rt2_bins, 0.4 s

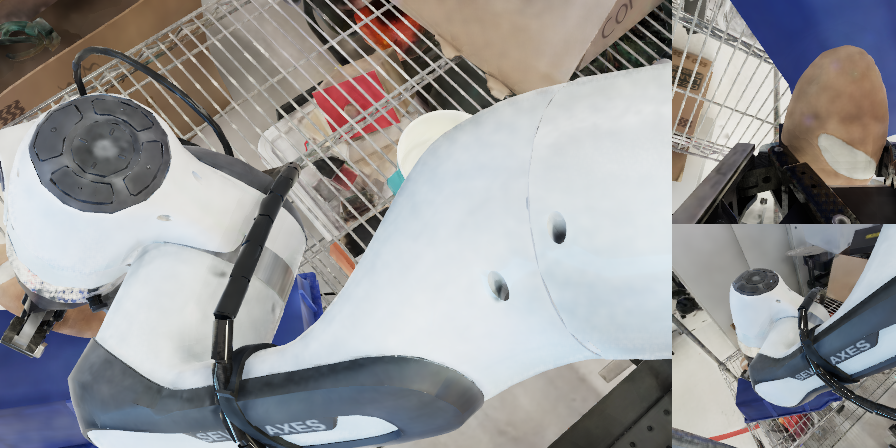R 699 377 189, 32 23 -92, -54 84 2, 55. Camera 340 332 864, 35 -26 -90, -60 -80 0

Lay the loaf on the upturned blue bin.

0 119 149 121 127 128 132 212
